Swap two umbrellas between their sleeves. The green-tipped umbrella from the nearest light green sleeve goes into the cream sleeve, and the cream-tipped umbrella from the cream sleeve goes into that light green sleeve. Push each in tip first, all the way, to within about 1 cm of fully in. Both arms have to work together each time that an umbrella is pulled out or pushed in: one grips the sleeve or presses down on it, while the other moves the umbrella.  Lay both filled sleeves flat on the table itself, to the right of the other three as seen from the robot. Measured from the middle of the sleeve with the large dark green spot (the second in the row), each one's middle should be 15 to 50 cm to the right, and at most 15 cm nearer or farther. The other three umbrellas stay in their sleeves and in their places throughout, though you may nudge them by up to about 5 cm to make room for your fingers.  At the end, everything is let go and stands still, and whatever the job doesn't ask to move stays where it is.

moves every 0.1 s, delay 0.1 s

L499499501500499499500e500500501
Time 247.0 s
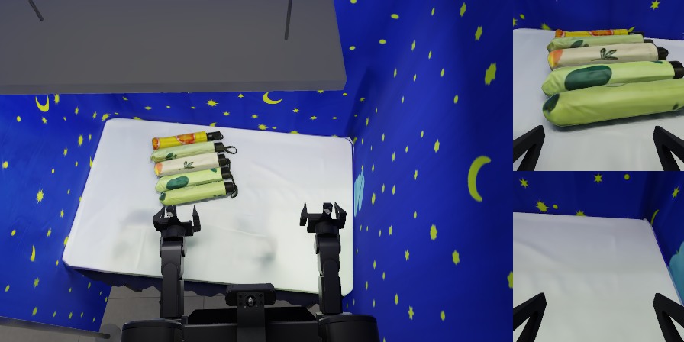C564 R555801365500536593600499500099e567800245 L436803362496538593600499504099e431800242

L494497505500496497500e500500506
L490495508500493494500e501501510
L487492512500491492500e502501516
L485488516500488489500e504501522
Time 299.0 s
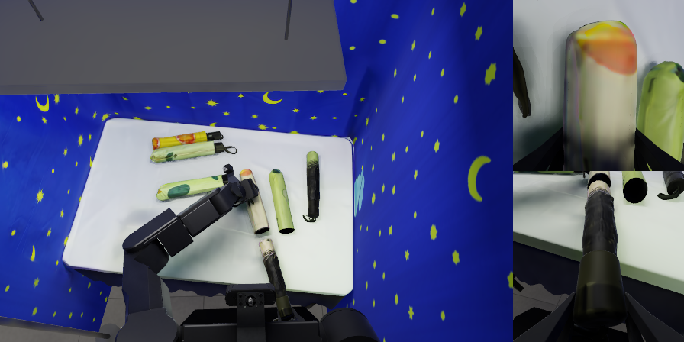C564 R524816281476542588596499526043e581765186 L497816382544581540581445522055e418761319

L500500500500500500515
L500500500500500500509
hold
hold
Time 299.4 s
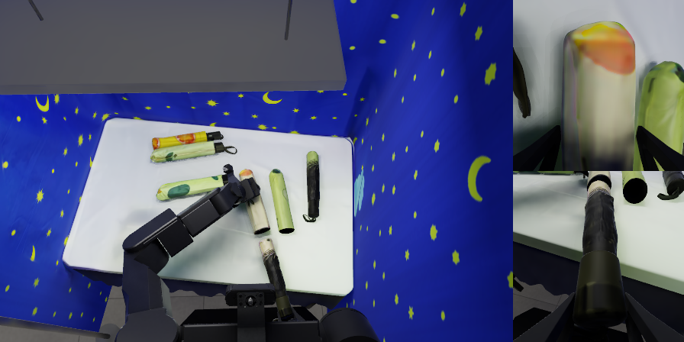C564 R524816281476542588596499526043e581765186 L497816382544581540581445522069e418761319

hold
L497495499
L495489499
L492473498
L486461499
L496453506505500501500
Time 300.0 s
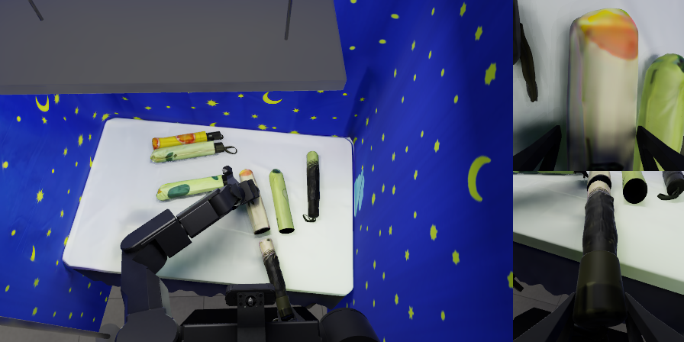C564 R524816281476542588596499526043e581765186 L495814379543582537581447524069e417760319

L510449512508500503500
L529465510509501504500
L546482508510502505500
L549493506509502506500
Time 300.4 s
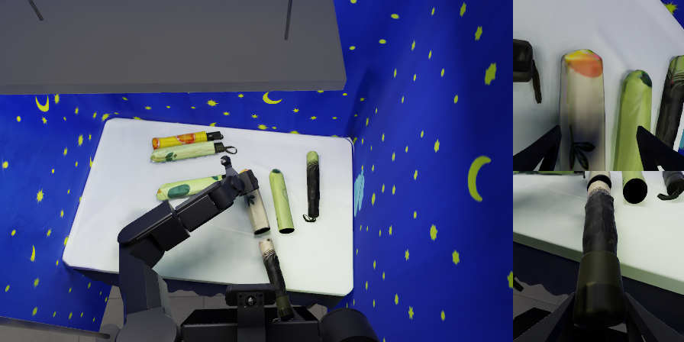C564 R524816281476541588596499526043e581765186 L497800383537581546584450521069e418755323

L540501507508501508500
L527502511507499508500
L522501510506499507500
L520499508505500506500
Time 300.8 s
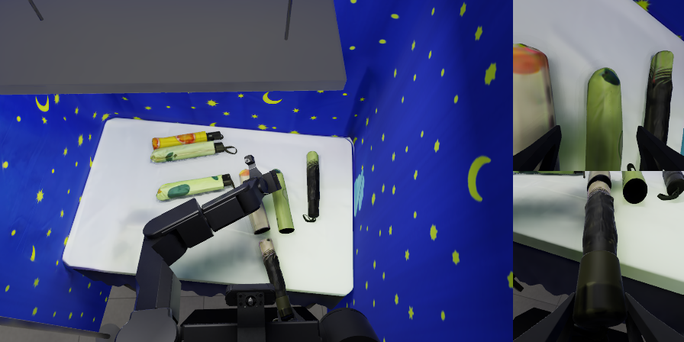C564 R524816281476541588596499526043e581765186 L512800385530579554588456515069e434755327

L517499507504500505500
L511498507504499503500
L508498505503499502500
L507499505503500503500
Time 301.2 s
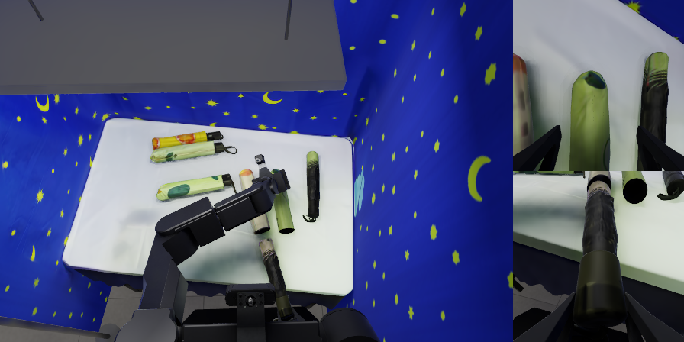C564 R524816281476541588596499526043e581765186 L518801387526578558590460514069e442754328

L509500504502500503500
L511498503503500503500
L510495505503500502500
L510496505503500502500
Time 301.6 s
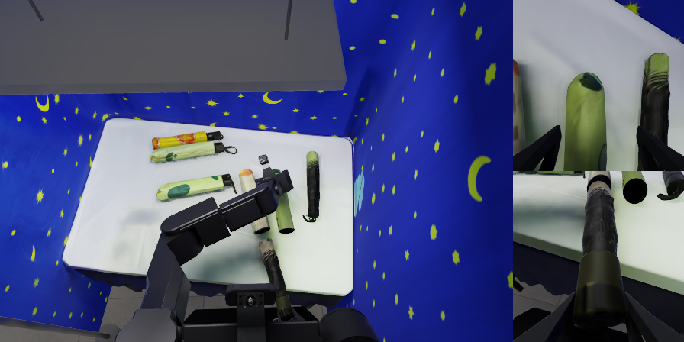C564 R524816281476541588596499526043e581765186 L520802387523577559591462514069e445754329

L506496505503500502500
L505497503
L503496503
L502496503
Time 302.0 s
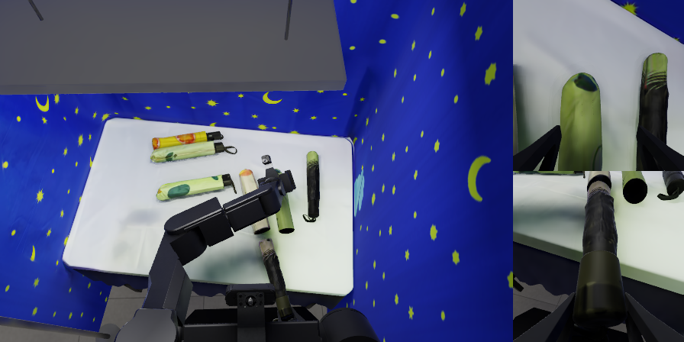C564 R524816281476541588596499526043e581765186 L522802388522577560592463514069e447754329

L503495503
L503495503
L502496502
L501498501
hold
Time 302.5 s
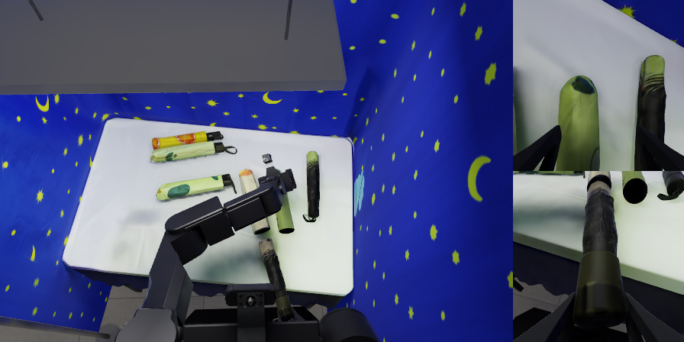C564 R524816281476541588596499526043e581765186 L522801389522576561592463513069e448753329

R503500501500501501490e495498496
R512500503501504501490e484493488
R526502503501508500490e470487478
R535503501500511500490e460483473
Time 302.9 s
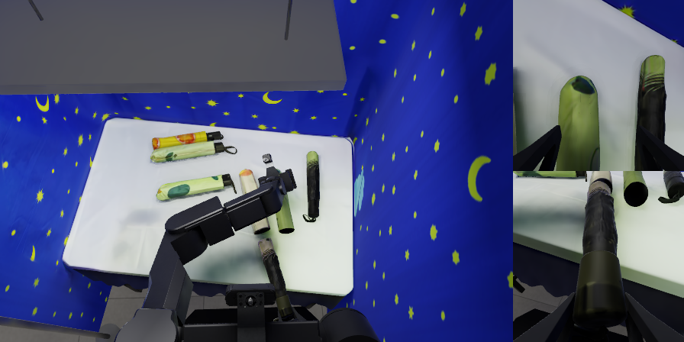C564 R526816281476539589596499527043e578763184 L522801389522576561592464513069e448753329

R535504496499511500490e462482476
R528503495498509499490e473487484
R514502497498505500490e486494493
R504500500
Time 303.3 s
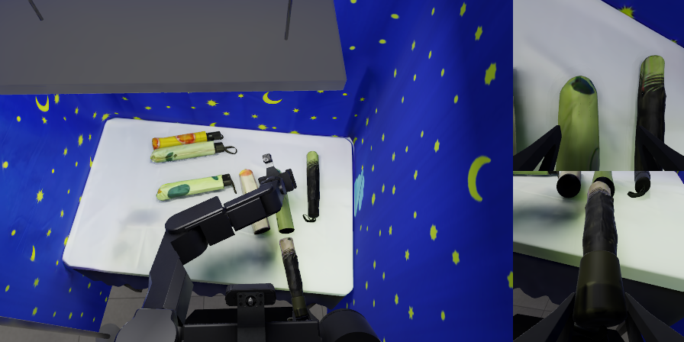C564 R536817281486541590599498516043e567758175 L522801389522576561592464513069e448753329

hold
R502500500
R502500500
R502500500
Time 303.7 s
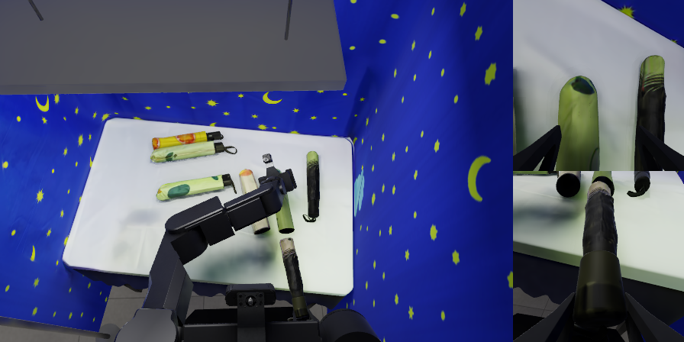C564 R536817281486540590599498516043e566758175 L522801389522576561592464513069e448753329

hold
hold
hold
hold
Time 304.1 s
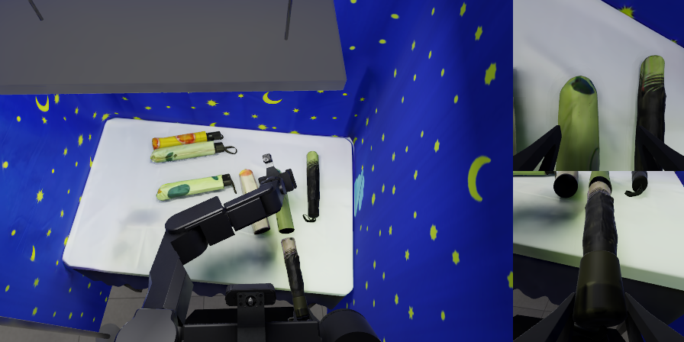C564 R537817281487541590599499515043e566758175 L522801389522576561592464513069e448753329

hold
L498505500498500500513
L496511500497500500513
L492521499495500500507
L490527498494500499500
